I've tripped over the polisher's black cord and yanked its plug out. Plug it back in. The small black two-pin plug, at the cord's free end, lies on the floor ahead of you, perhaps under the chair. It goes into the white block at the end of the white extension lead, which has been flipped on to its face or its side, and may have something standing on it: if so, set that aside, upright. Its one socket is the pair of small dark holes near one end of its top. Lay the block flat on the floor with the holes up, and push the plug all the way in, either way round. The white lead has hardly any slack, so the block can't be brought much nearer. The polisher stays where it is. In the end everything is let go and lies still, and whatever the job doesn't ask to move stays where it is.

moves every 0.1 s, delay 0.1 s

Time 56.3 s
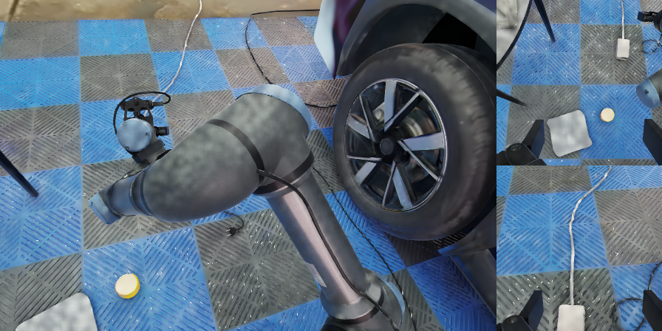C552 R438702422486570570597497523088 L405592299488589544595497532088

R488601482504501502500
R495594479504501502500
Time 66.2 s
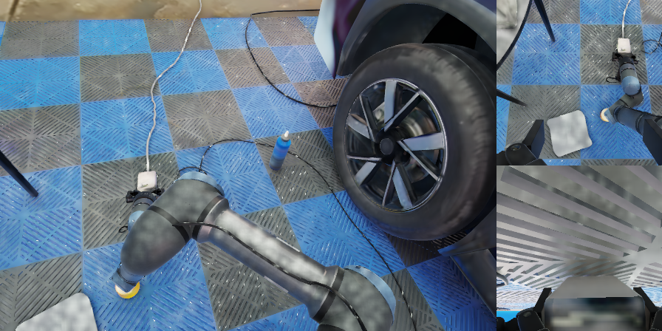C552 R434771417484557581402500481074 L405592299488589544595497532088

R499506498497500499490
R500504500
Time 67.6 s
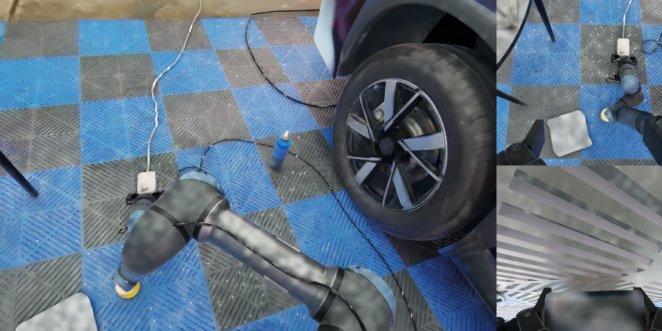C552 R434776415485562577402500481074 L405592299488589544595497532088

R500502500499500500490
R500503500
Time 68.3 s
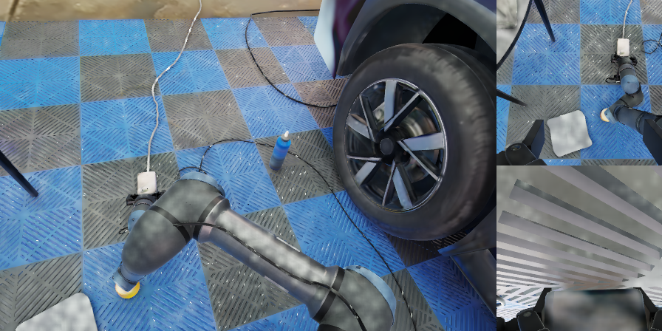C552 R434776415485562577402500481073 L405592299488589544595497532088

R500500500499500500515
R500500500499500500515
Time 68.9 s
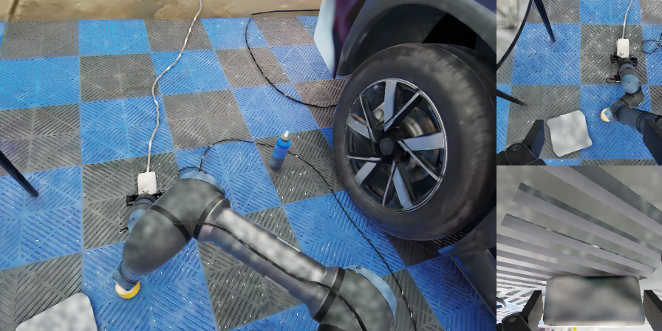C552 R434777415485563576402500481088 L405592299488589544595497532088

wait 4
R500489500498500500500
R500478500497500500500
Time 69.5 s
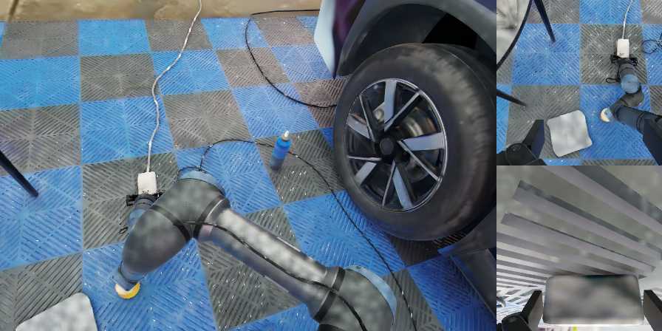C552 R434776415485563576402500481088 L405592299488589544595497532088

R500459499494500499500
R501449499492500498500
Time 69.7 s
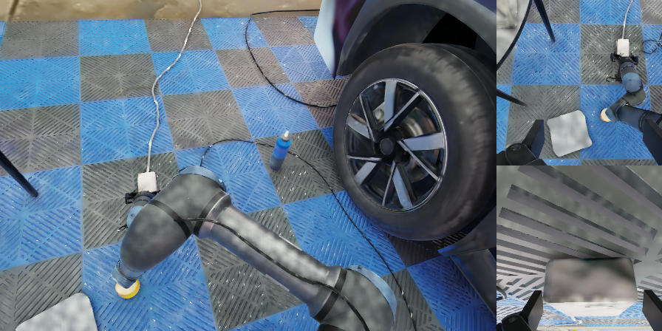C552 R434770415485566574402500480088 L405592299488589544595497532088

R501451500492500498500
R502462501494500499500
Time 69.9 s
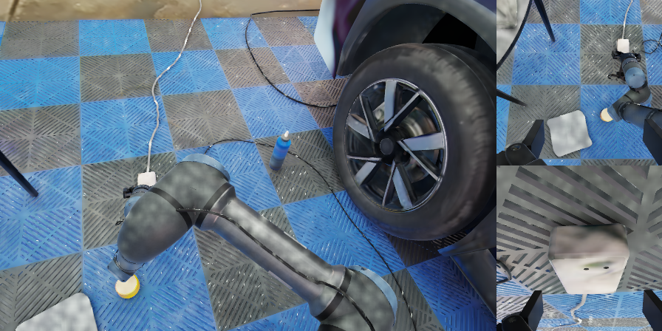C552 R433759414486570570402500480088 L405592299488589544595497532088

R502482501
R502493500
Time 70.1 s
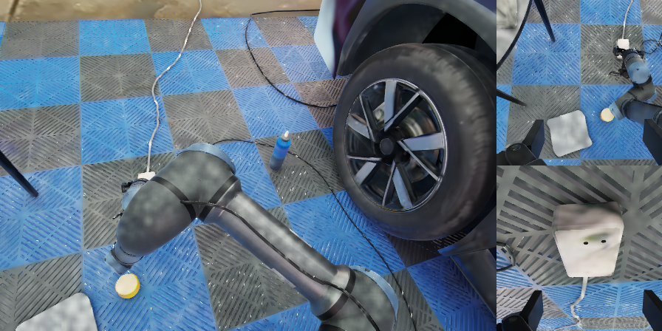C552 R434755414486572568402500480088 L405592299488589544595497532088

hold
hold
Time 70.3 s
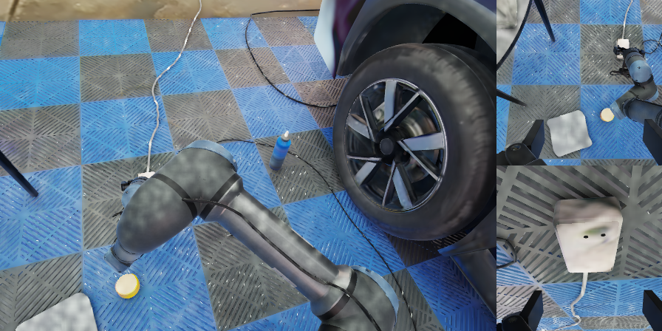C552 R434755414486572568402500480088 L405592299488589544595497532088

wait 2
R510493497497503501495
R519485494493504502495
R533471489487507504487
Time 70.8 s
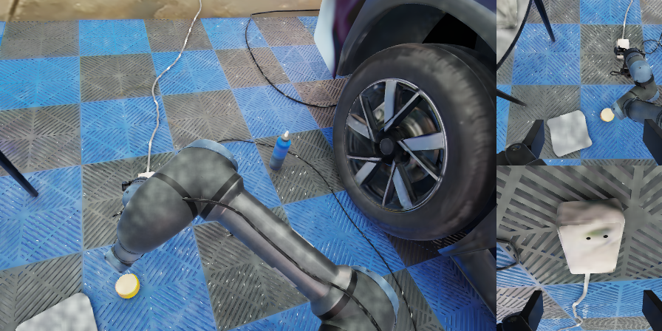C552 R437753413487574566401498483083 L405592299488589544595497532088

R539463486484508504492
R545459484483510505483
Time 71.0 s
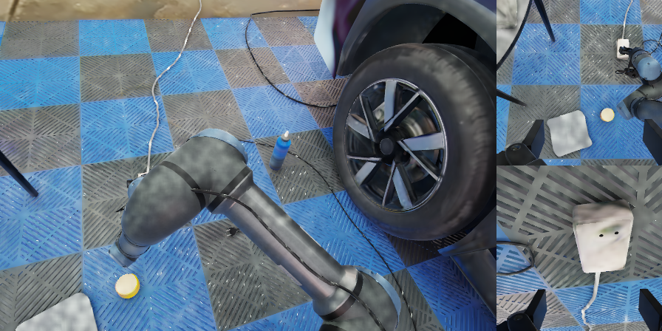C552 R444747411488580559401494488075 L405592299488589544595497532088

R544459484483510505491
R545459484483510505483
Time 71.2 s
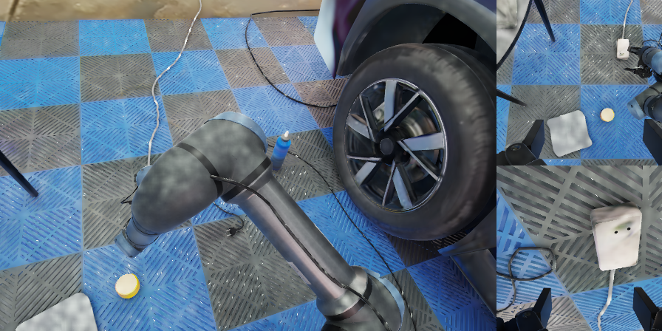C552 R452740408489586550401490495066 L405592299488589544595497532088

R545458484482509505491
R538465487486508504487
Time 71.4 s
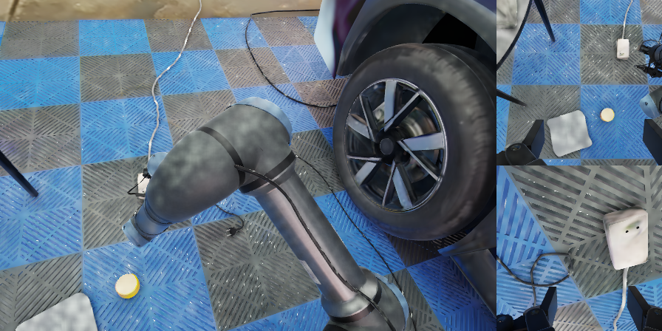C552 R460732404490591541401488502057 L405592299488589544595497532088

R530472490488506504495
R515486494494503502500
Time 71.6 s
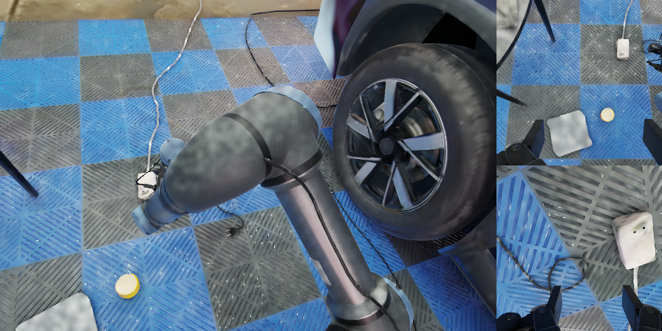C552 R466727402489593534401486508052 L405592299488589544595497532088

R507493498497501501500
hold
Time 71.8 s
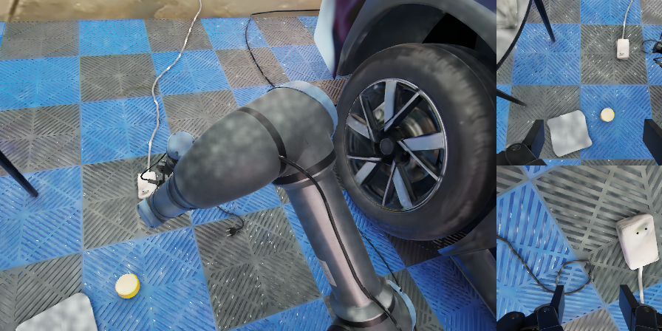C552 R468726402488594532402485509052 L405592299488589544595497532088

hold
R504504500498501500500
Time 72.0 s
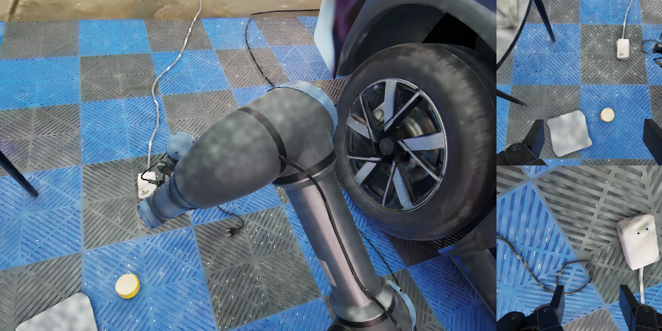C552 R468726402489594532402485509052 L405592299488589544595497532088

R519517499493505502500
R540536496485511505500
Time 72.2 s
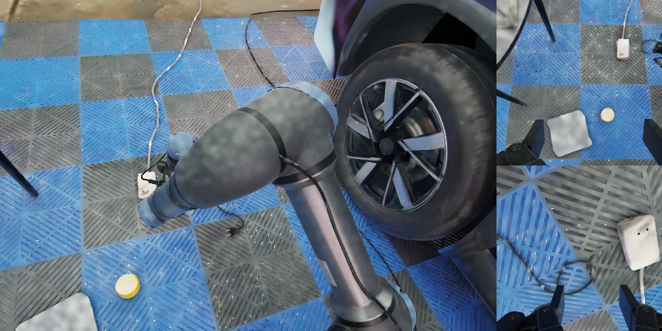C552 R470727402489595530402485511052 L405592299488589544595497532088

R561553490477518508500
R574561483471523510500
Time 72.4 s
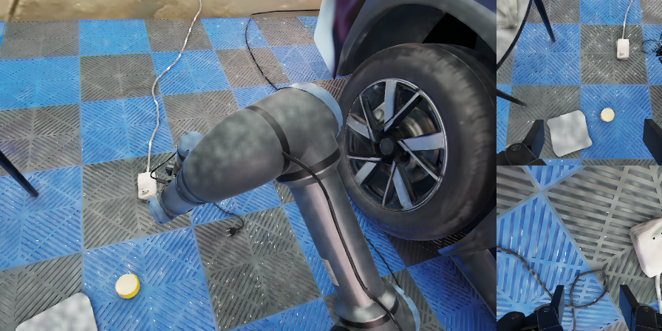C552 R484739399486598514406482528052 L405592299488589544595497532088

R581562475468527513500
R581557469466530515500
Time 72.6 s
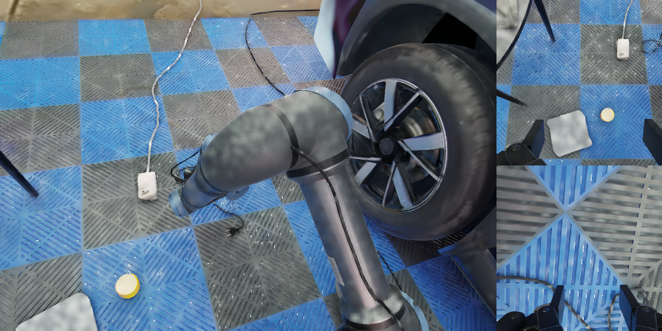C552 R495747396481598501411482542052 L405592299488589544595497532088

R576549464466533518500
R567538465467534518500
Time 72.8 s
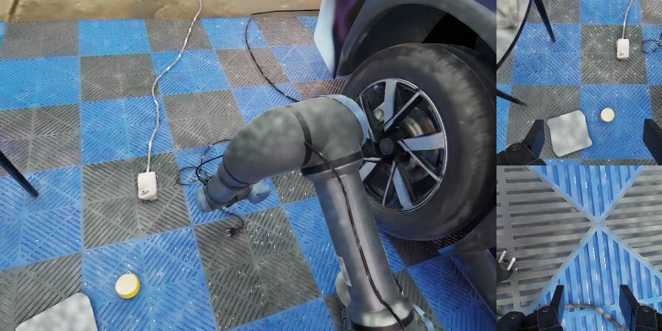C552 R509757390469594485424485563052 L405592299488589544595497532088

R558528467470532518500
R546518474475528516500
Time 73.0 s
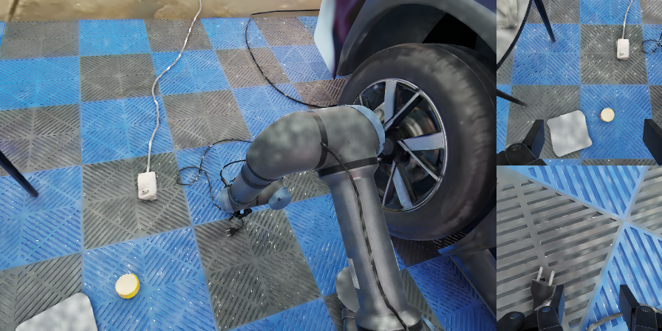C552 R520762384454585475441491580052 L405592299488589544595497532088

R535511481481522513500
R521506489488515508500
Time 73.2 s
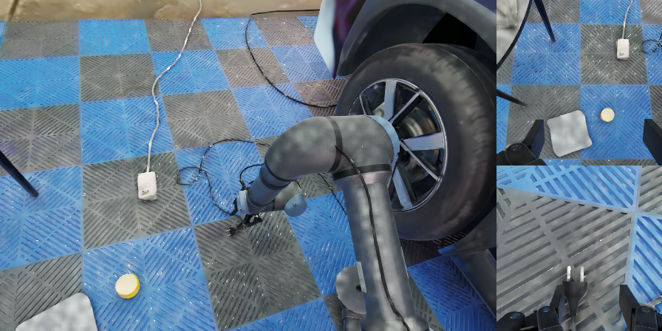C552 R527765380442577473454498589052 L405592299488589544595497532088

R510503495495507504500
R502502498
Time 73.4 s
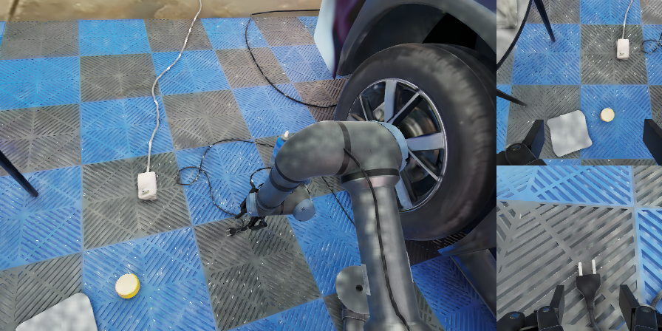C552 R529765379438574473460500592052 L405592299488589544595497532088

hold
hold
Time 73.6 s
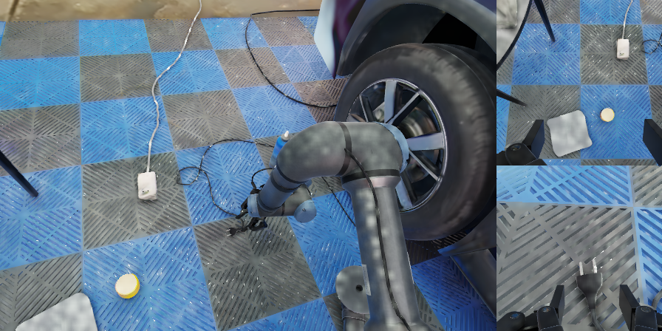C552 R529765378438574473460500592052 L405592299488589544595497532088

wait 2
R498504499499499501500
R496508498499498502500
